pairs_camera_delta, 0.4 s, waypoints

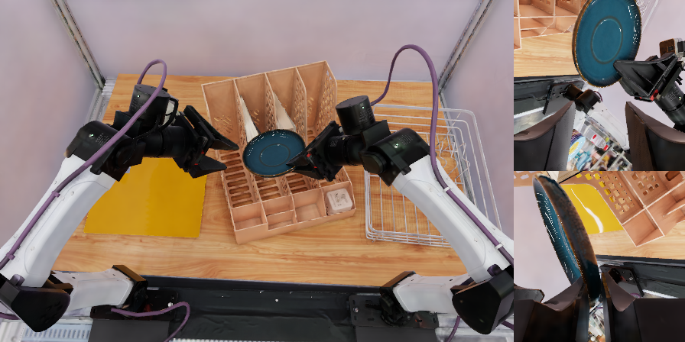R 82 -17 796, -54 -2 84, 55 75 37, 11. L -64 -33 743, 65 -4 76, 50 -72 -48, 45. Camera 953, -2 -52 -85

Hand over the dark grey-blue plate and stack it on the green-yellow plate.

R: position x=-9 y=-11 z=-19 rotation rx=+2.6 ry=-3.4 rz=+2.0 grip=-11 | L: position x=+0 y=+0 z=-3 rotation rx=+0.4 ry=+0.7 rz=+0.3 grip=+1
